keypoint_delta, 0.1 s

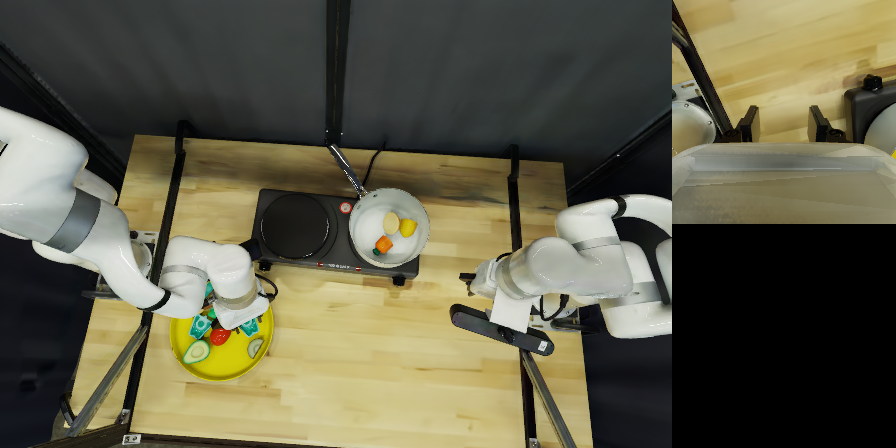R 316 882 137, 0 100 0, -94 0 33, 46. L -194 992 89, -6 97 -25, -86 -18 -48, 47. Camera 1084, 1 95 31, 100 -1 0

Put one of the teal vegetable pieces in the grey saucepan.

R500500500504500499495500501 L535484501516501501489498503
